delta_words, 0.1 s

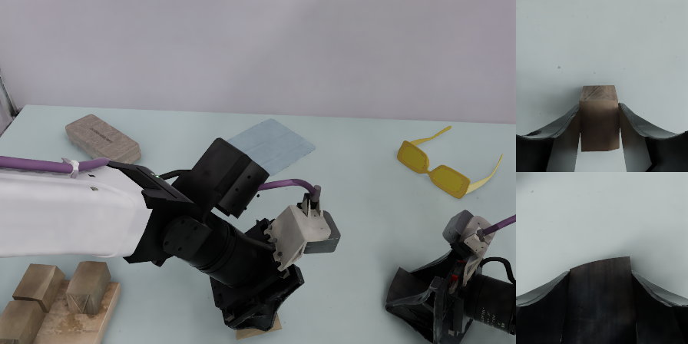R 216 546 361, -76 27 59, 62 2 79, 61. L 14 501 307, 60 79 12, 24 -3 -97, 38. Camera 565, 1 67 75, 100 -1 0

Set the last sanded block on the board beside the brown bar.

R right 0 tipaway 0 close 18 L left 42 up 14 away 5 tipaway 2 ccw 14 tipright 2 close 38
